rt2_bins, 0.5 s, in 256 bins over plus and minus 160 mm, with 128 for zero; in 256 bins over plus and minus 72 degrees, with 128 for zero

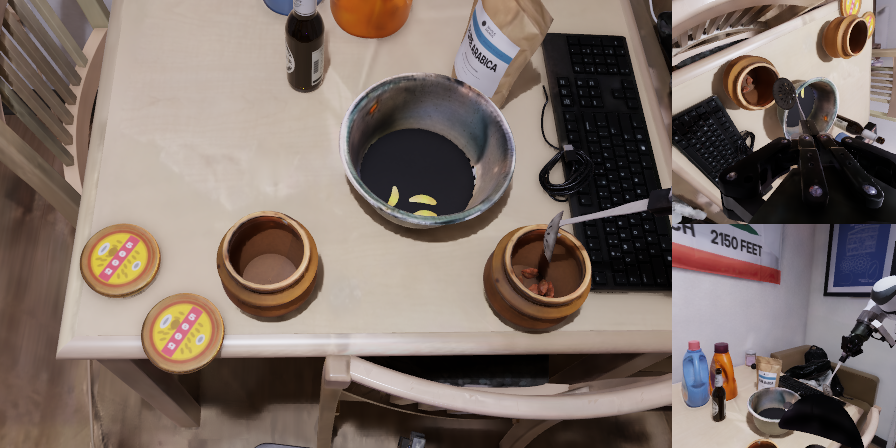R 412 -101 310, 20 50 -84, 23 81 54, 3. Camera 100 213 853, 43 -1 -90, 8 -100 4

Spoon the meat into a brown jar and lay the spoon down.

0 153 192 138 107 131 137 255
